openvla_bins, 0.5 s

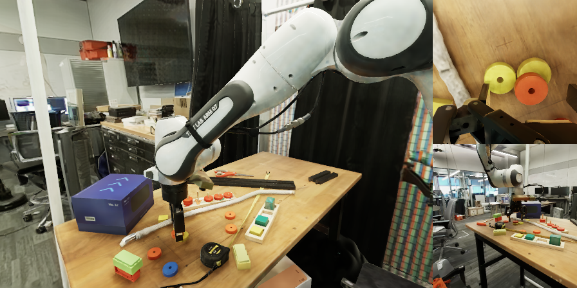R -117 264 639, 2 97 25, 30 23 -93, 82. Camera 432, -3 -97 -25

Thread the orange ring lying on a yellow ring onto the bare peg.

128 128 128 128 128 128 254
